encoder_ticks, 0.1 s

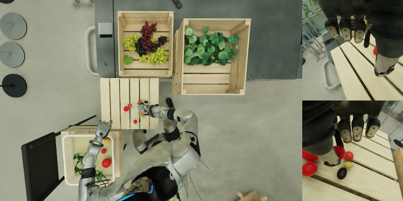R joints -26 -32 68 17 -88 2 -2, 178 -65 173, -5 -10 -99, 45 89 -11, 24, tips -21 73 140, -22 114 144, -20 81 88, -31 82 80, -48 89 77. L joints -17 72 -40 1 68 -21 13, 212 190 260, -6 5 -100, 60 -80 -8, 54, tips 3 60 144, 2 129 144, 11 84 89, 24 88 82, 39 94 78. Camera 252 -172 987, -8 6 -99, -56 -83 0
1747,1687,2823,2245,1043,2070,2025,24,-21,73,140,-22,114,144,-20,81,88,-31,82,80,-48,89,77,1851,2863,1592,2054,2818,1805,2196,54,3,60,144,2,129,144,11,84,89,24,88,82,39,94,78

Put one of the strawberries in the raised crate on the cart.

1758,1589,2790,2181,1098,2040,2014,0,-21,73,140,-22,114,144,-20,81,88,-31,82,80,-48,89,77,1851,2863,1592,2054,2818,1805,2196,57,3,60,144,2,129,144,11,84,89,24,88,82,39,94,78
